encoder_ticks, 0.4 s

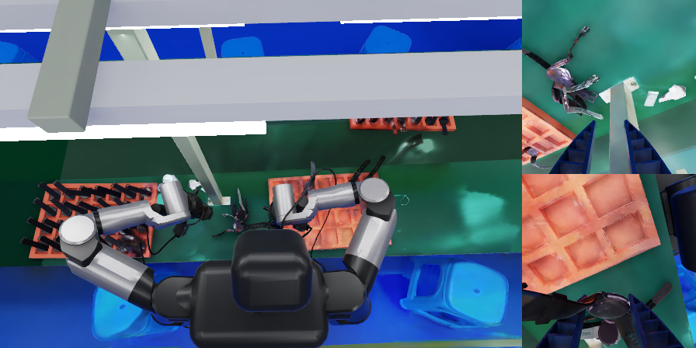R joints -83 -50 85 -122 107 -71 -64, 266 -68 146, 1 3 -100, -93 37 1, 44. L joints -86 86 -93 -131 -104 -54 51, 316 212 190, 17 -11 -98, 51 86 -1, 30. Camera 28 -13 1344, 35 0 -94, -2 -100 -1
1108,1484,3018,658,3263,1235,1320,44,1072,3024,985,558,870,1435,2634,30

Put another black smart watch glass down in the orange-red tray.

1247,1236,3043,466,3460,1226,1758,0,1239,2970,956,480,488,1536,2850,31
